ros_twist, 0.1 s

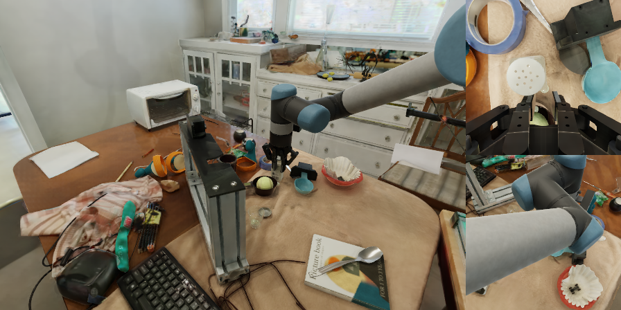R 725 -45 83, 1 -7 -100, -97 -23 0, 22. Camera 295 576 579, 63 -58 -51, -68 -73 -2

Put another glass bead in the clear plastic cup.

twist: {linear: {x: 0.000, y: 0.006, z: -0.059}, angular: {x: 0.00, y: 0.00, z: 0.00}}
gripper: {position: 0.022}
